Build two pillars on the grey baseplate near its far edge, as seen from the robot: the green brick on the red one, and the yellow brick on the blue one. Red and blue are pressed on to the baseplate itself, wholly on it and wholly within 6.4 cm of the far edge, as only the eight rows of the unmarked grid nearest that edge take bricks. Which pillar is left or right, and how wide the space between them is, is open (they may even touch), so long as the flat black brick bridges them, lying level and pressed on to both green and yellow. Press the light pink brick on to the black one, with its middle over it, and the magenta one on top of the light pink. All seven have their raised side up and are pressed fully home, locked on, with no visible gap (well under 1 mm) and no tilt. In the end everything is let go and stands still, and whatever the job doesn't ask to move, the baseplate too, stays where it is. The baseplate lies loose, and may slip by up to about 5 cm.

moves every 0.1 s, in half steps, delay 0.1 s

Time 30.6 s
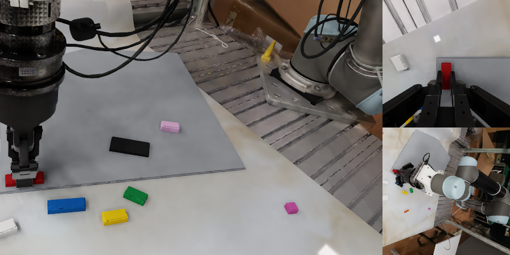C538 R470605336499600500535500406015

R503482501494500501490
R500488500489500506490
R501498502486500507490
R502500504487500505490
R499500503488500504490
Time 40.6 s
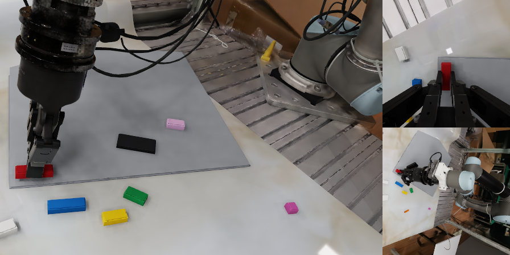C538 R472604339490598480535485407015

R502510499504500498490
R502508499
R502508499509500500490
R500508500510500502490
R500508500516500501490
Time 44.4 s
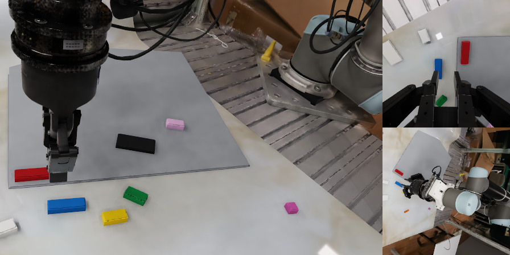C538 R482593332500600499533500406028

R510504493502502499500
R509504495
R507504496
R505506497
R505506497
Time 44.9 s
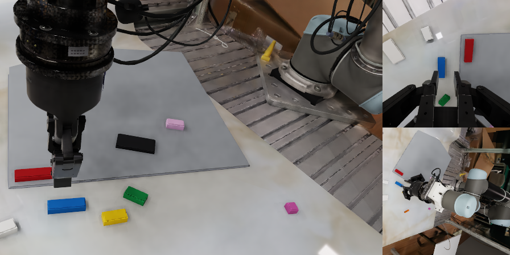C538 R484593331500600500532500405028

R505506497
R505506497
R505506497
R505506497
R505506497
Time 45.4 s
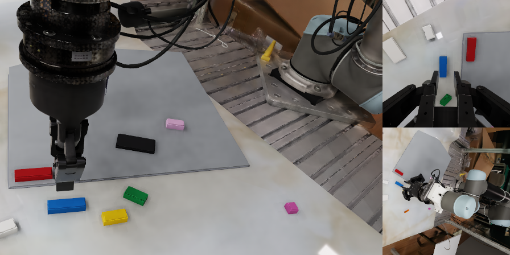C538 R485594330500600500532500405028

R505506497
R505506497
R505506497
R505506497
R505504497
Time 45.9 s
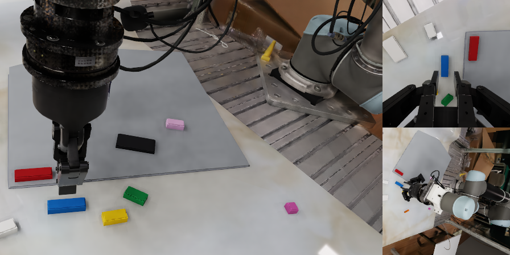C538 R486595329500600500532500405028

R504504498
hold
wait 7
R500508500500502500500
R500516500
R502522499
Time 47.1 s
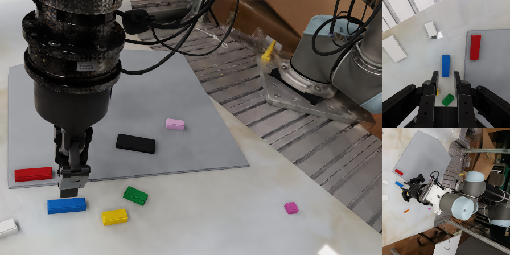C538 R486596329500600500532500405028

R503520501
R503518501
R501516502
R500510500
R500510500
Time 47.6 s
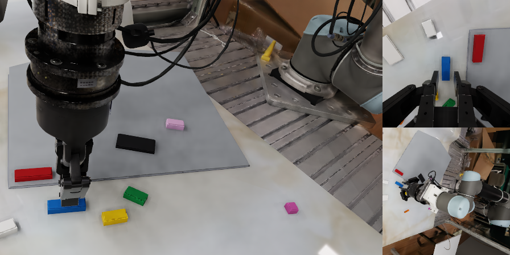C538 R487600329500600500531500405028

R498510501
R498512501
R500510500
R500510500
R500510500
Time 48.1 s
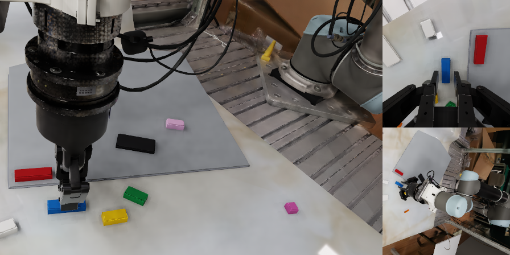C538 R487602329500600500531500405028

R500508500
R500508500
R500506500
R500508500
R500506500
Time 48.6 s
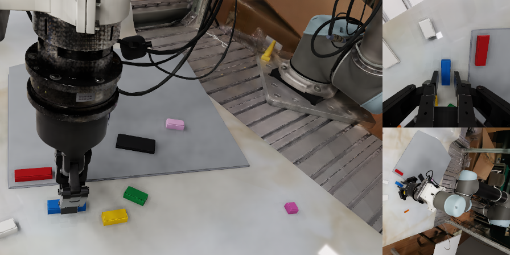C538 R487604329500600500531500405028

R500506500
R500506500
R500506500
R500506500
R500506500
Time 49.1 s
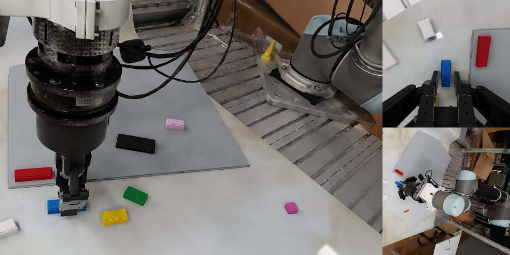C538 R487605329500600500531500405028

R500506500
R500506500
R500506500
R500504500500500500494
R500502500500500500494
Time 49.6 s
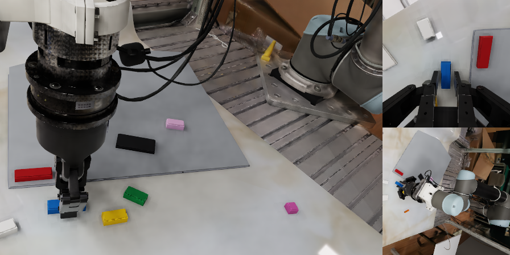C538 R487606329500600500531500405028

R500500500500500500494
hold
hold
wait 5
R500500500500500500478
R500500500500500500478
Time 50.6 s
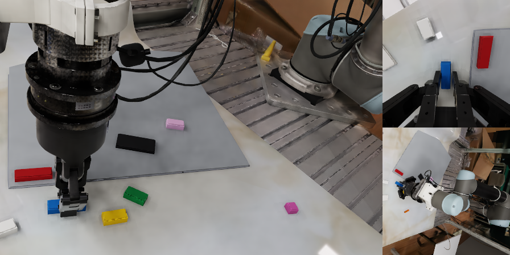C538 R487606329500600500531500405022

R500500500500500500478
R500500500500500500486
R500500500500500500486
R500500500500500500486
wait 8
R492478511
R485456519
R477454526496500502490
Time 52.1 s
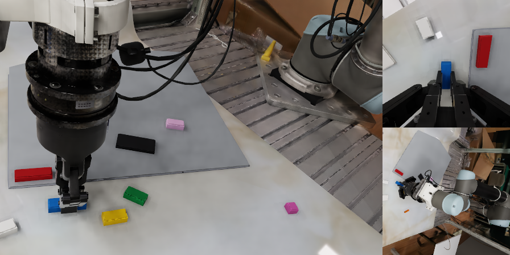C538 R486605330501600501531500405015

R476470524495500503490
R479484525493500504490
R481486524493500504490
R481486524493500504490
R481486524493498504490
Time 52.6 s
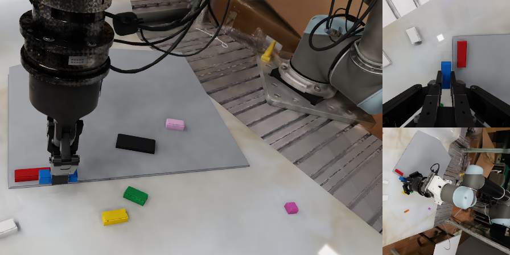C538 R482599336498600497531497405015

R482486521495498503490
R481490524495498503490
R481496524495500503490
R480498526493500504490
R479498525493500504490
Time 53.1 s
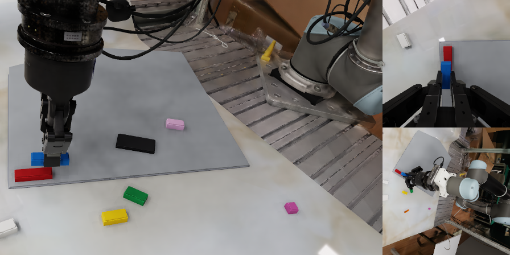C538 R478598341496600492532494406015

R480498522495500503490
R482498521495500503490
R485498519
R486498516496498502490
R487498514496498502490
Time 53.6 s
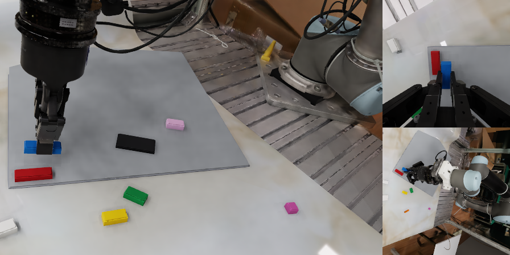C538 R474598346495599489533491406015

R491498509
R493500508496500502490
R494504505
R493506508495500503490
R493506508
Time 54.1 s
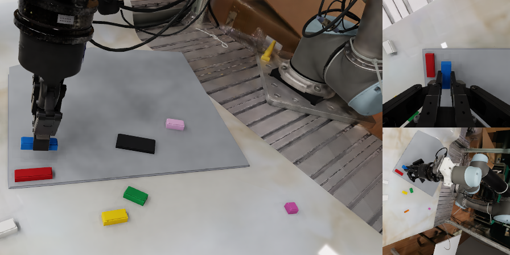C538 R472599348494599487533489406015

R495506507
R494502505497500504490
R496504505
R497504506
R496502505498500501490
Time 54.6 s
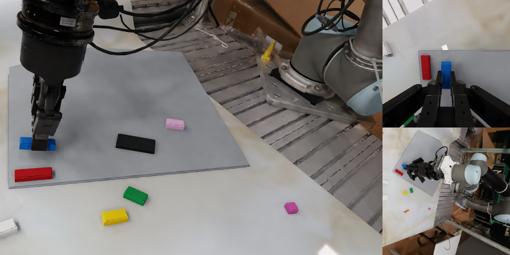C538 R471601349492598484534488407015

R496502505
R495502503496498502490
R495502503
R497502504
R497500504
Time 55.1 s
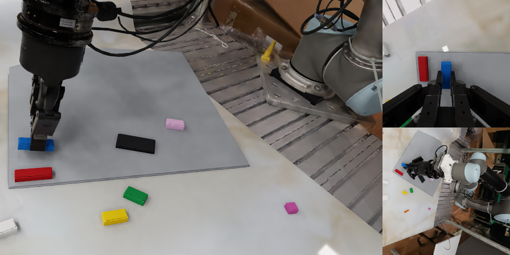C538 R470602350491598483535487407015

R497500504
R495500503496500502490
R495502503
R497502504
R497500504
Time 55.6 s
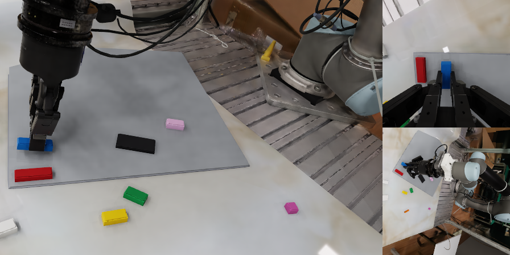C538 R469603351491598482535486407015

R497502504
R496498502
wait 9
R500504500
R500508500
R500512500
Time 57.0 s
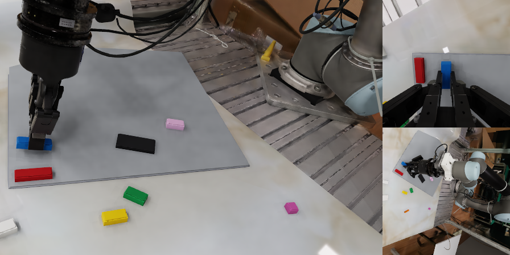C538 R469603351491598482535486407015

R500512500
R500510500
R499508498
R499506498
R498506496
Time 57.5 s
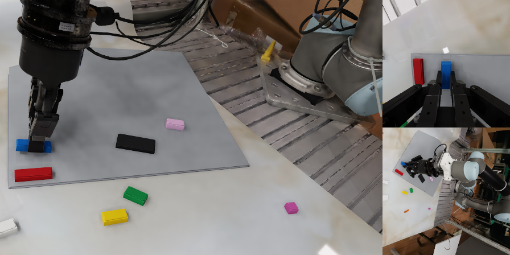C538 R469604351490598481535486407015

R498504496
R499504494
R499504494
R501504493
R500504496
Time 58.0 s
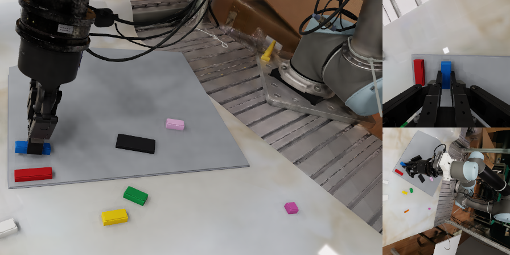C538 R469605351490598481535486407015

R500504496
R498504496
R496504497
R496504497503500501490
R498506496507500501490
R501506497512502501490
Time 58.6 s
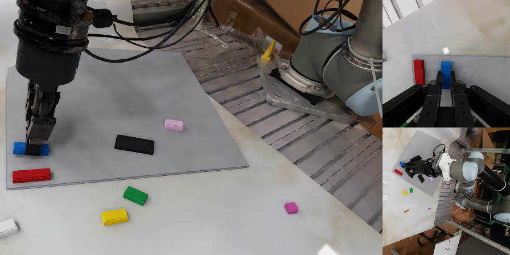C538 R468605350490598482535487407015

R501508497516502501490
R502508499521502500490
R502510499518500495490
R504510498516498492490
R504510498510496488490
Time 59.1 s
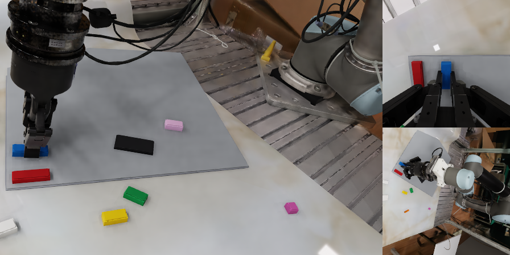C538 R468605350491599495534498406015

R504510500508496489490
R504508500505498488490
R504508503503502489490
R503508501503502492490
R503508501
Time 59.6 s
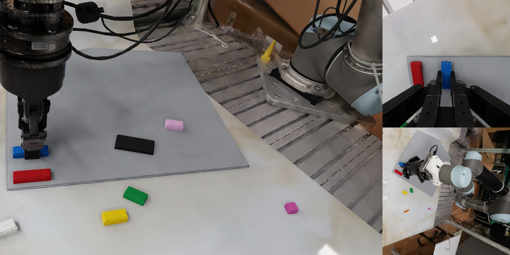C538 R468606350498600499535500406015

R502506499
R502506499
R502506499
R502506499
R502506499
R502506499
R503508501
R503508501
R503510501
R503510501
R503510501
R503510501
R503506501500500500514
R502500499500500500514
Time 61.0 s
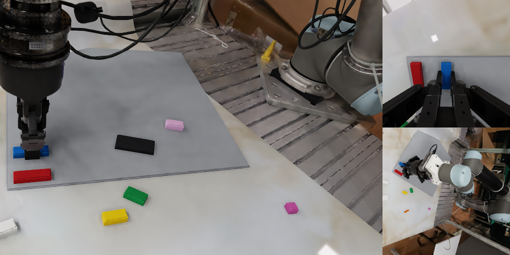C538 R468606350499600499535500406015

R512476496502500499514
R521452493502500499507
R544440486500516500500
R560446482500530500500
R558466481500530500500
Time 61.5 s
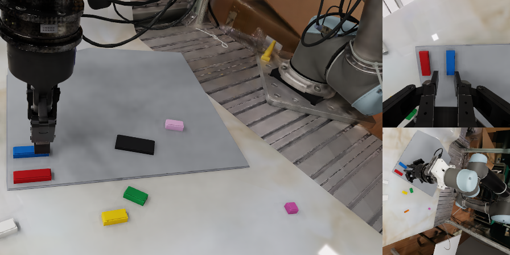C538 R474598348500600500529500404029

R543482487500520500500
R529494491500514500500
R529492491500514500500
R531492490500514500500
R534492491500514500500
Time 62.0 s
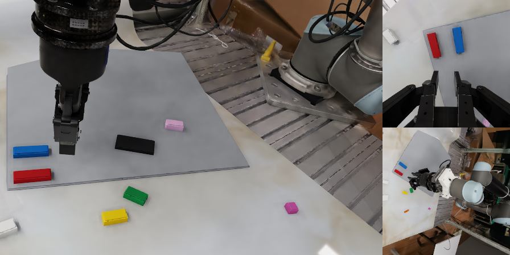C538 R483594346500600500514500401029

R523494492500510500500
R523496492500508500500
R525498491500510500500
R533498490500514500500
R531498490500514500500
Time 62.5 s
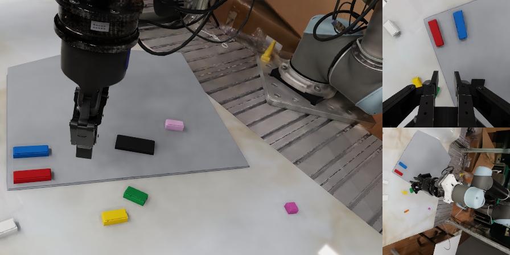C538 R489593344500600500505500400029

R531496490500514500500
R531496490500512500500
R523498492500510500500
R523500492500510500500
R523502492500510500500
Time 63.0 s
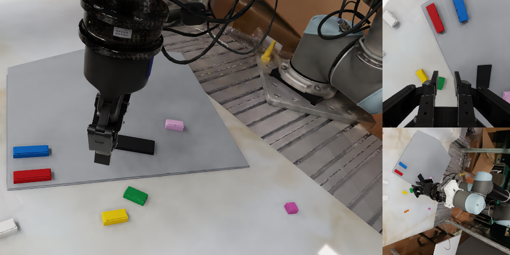C538 R496592342500600500495500400029

R527502491500512500500
R525502491500510500500
R523502492501510502500
R521502493501508502500
R517502493500508500500
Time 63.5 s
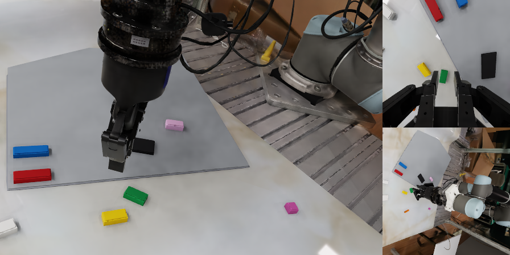C538 R501592340500600500486500401029

R515500494500508500500
R513500495500506500500
R514504497502506499500
R510506497500508500500
R510508497500508500500
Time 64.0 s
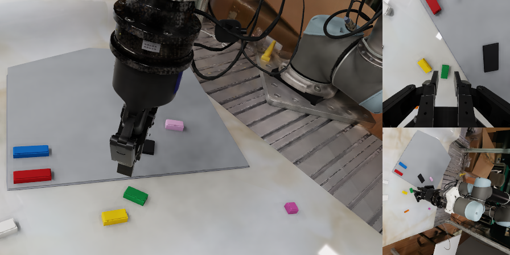C538 R504592339500600500481500402029

R510508497500506500500
R509504495500506500500
R508504498
R505504497500506500500
R505504497
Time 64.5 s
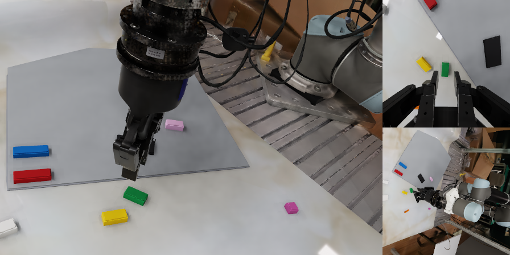C538 R506594339500600500476500403029

R507504496500504500500
R505506497500504500500
R505504497
R505504497500504500500
R508504498
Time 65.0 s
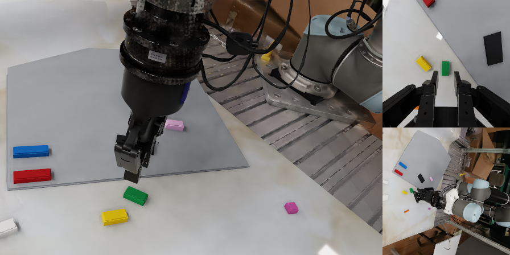C538 R507594339500600500472500404029

R505504497500504500500
R505502497
R505504497500504500500
R505504497500504500500
R505504497
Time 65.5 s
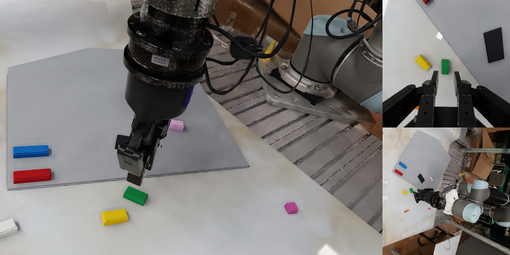C538 R508595338500600500470500405029

R504502498
hold
hold
hold
R501508497
R499516498
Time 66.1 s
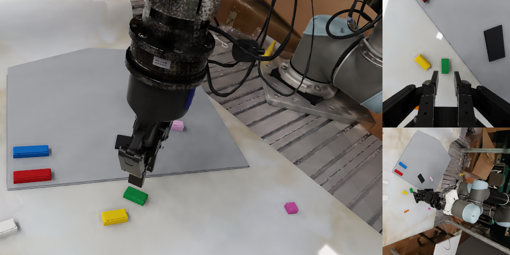C538 R509595338500600500469500405029

R500522500
R501524502
R501522502
R500518500
R500516500
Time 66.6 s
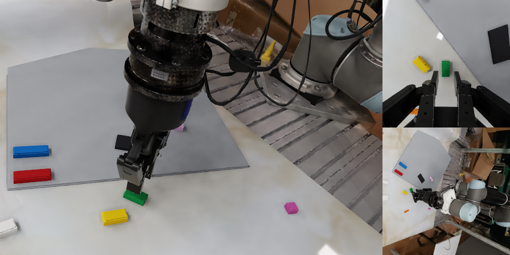C538 R509599338500600500469500405029

R500514500
R501516502
R501514502
R501514502
R501512502
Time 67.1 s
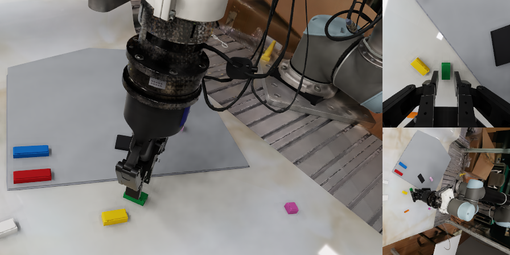C538 R509601338500600500469500405029

R501512502
R500512500
R500510500
R501510502
R501510502
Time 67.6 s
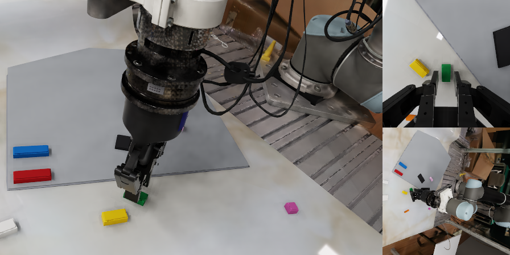C538 R509603338500600500469500405029

R501510502
R500510500
R501510502
R500510500
R501510502
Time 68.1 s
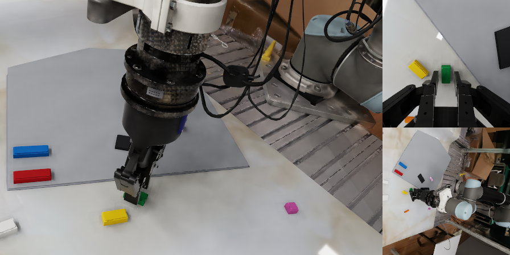C538 R509604338500600500469500405029

R501508502
R501508502
R500508500
R500506500502500499494
R501506502502500499494
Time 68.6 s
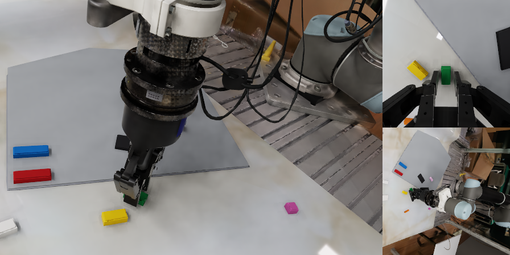C538 R509605338500600500469500405029

R501504502500500500494
hold
hold
hold
hold
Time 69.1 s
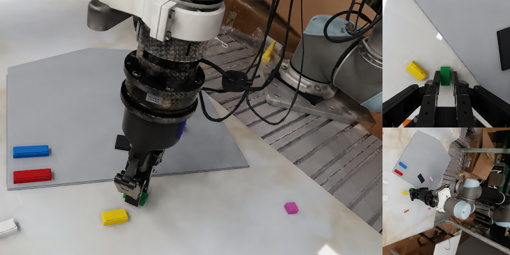C538 R509606338500600500469500405022

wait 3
R499498498500500500478
R499498498500500500478
R500498500500500500478
R503502501500500500486
R503502501500500500486
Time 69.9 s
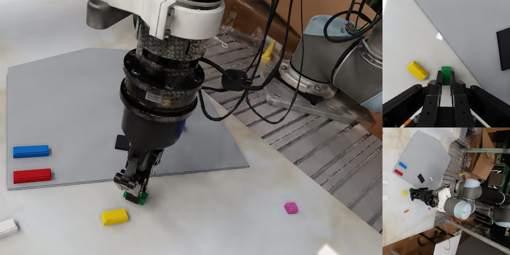C538 R509606338500600500469500405015

R500502500500500500486
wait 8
R491478500
R482458500
R458446502497486504490
R443452503495470507490
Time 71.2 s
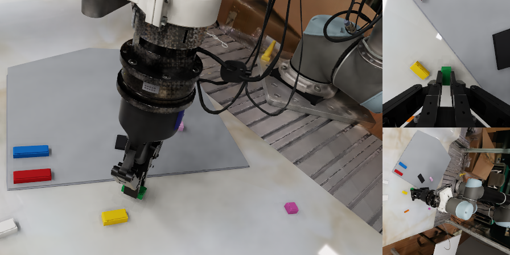C538 R507602338500600500470500405015

R446468504495468507490
R458480502494478505490
R466488500496486505490
R466490500496486505490
R466490500497486504490
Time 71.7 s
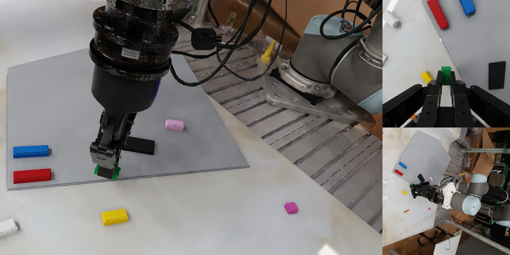C538 R497596339496600496488495401015

R471492501497488504490
R470494500497488504490
R469498501497486504490
R464498501497484504490
R464498501497484504490
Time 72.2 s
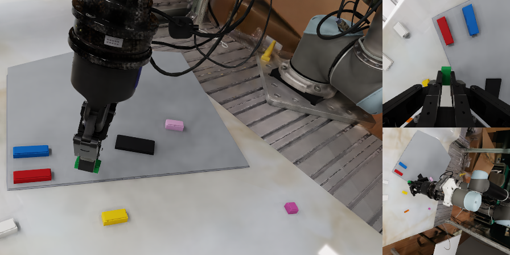C538 R490595339494600493499493400015

R466498500497486504490
R471498501496488502490
R473500501496488502490
R473502501496488502490
R473504501497488504490
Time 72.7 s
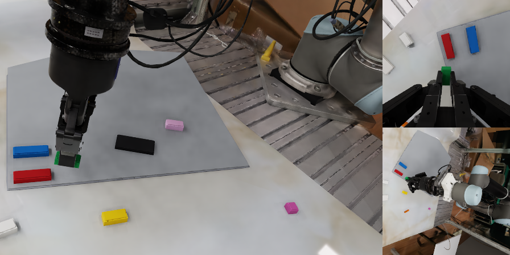C538 R483595339493599491510491401015

R476504501497490504490
R479504500497490504490
R482506500498490501490
R484504499498492501490
R485502501499492503490
